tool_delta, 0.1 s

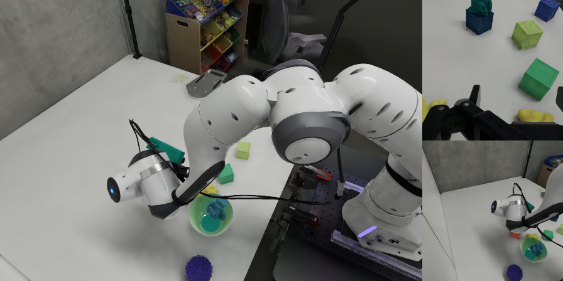R -65 763 559, 55 54 64, 80 -13 -58, 87. Camera 892, 0 75 66, 100 0 0

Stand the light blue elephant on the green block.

R461590455506480508501
